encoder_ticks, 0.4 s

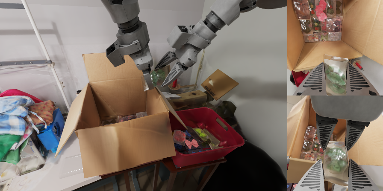R joints 97 -59 -127 -118 49 -19 53, 520 -61 460, 32 50 -81, 83 27 49, 80. L joints -100 31 119 -112 76 -55 13, 512 -8 445, 43 -27 -86, 90 23 38, 68. Base. Camera 48 28 662, 84 -3 -53, -3 -100 1
3147,1373,601,710,2609,1826,2647,80,915,2397,3404,772,2916,1419,2195,68,0,0,2048

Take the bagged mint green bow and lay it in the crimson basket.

3146,1373,601,711,2609,1826,2647,76,915,2397,3404,771,2916,1419,2194,87,0,0,2048
